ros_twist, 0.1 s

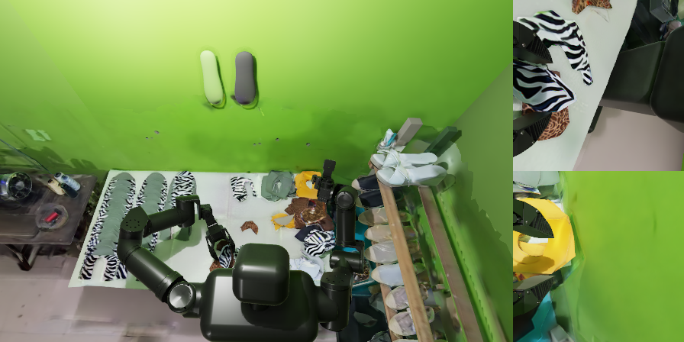R 600 -304 142, 68 -14 -72, -20 -98 0, 52. L 223 155 56, -63 -35 -70, -47 88 -2, 66. Camera -91 15 1328, 52 1 -85, 3 -100 1

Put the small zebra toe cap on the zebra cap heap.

right_twist: {linear: {x: 0.049, y: 0.033, z: 0.266}, angular: {x: 0.09, y: 0.32, z: 0.71}}
right_gripper: {position: 0.053}
left_twist: {linear: {x: 0.051, y: -0.273, z: 0.023}, angular: {x: -0.05, y: 0.06, z: 0.67}}
left_gripper: {position: 0.063}
